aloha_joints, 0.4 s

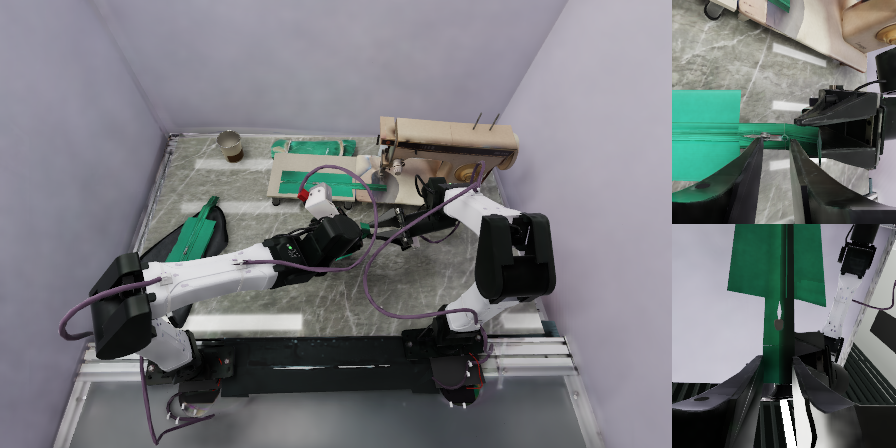R joints -1 91 52 -57 -68 73, 237 -143 180, -2 93 -38, -98 -9 -18, 24. L joints -69 93 69 -12 -35 -66, 232 -96 200, 78 -41 -47, -5 -80 60, 24. Camera -134 -8 861, 51 -7 -86, -9 -100 2
[-1.196, 1.628, 1.199, -0.216, -0.616, -1.147, 0.27, -0.023, 1.594, 0.906, -0.991, -1.181, 1.282, 0.28]

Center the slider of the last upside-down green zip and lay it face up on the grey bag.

[-1.194, 1.644, 1.161, -0.183, -0.622, -1.152, 0.27, -0.023, 1.594, 0.906, -0.991, -1.181, 1.282, 0.00]
